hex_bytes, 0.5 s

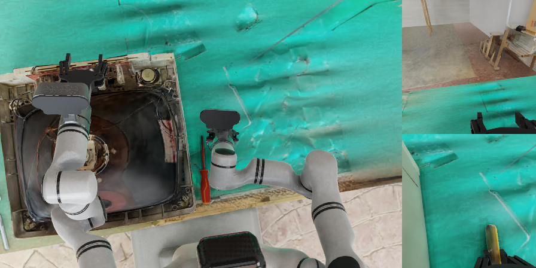R 175 1429 125, 11 94 33, 99 -10 -6, 21. L -169 1076 243, 0 57 82, 100 1 -1, 62. Camera 1449, 8 99 8, 100 -8 0

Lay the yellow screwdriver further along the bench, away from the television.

9A6ABC5668277FE7A9FFF800800800800800800000
